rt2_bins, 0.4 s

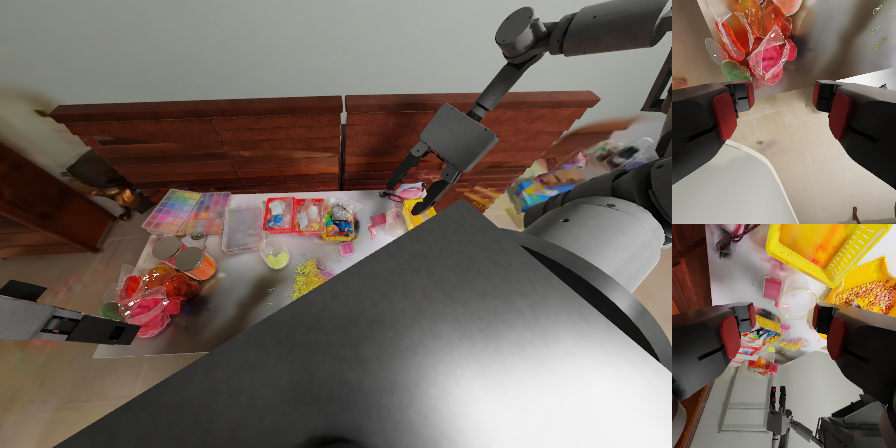R 403 -482 148, 0 54 -84, -100 -1 0, 106. L 448 370 216, 0 1 -100, -71 -70 -1, 106. Base. Head -32 58. Camera 131 -31 735, 45 -28 -85, -53 -85 0

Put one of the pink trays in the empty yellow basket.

0 135 136 123 98 164 50 0 128 128 128 128 128 128 0 128 128 128 128 128
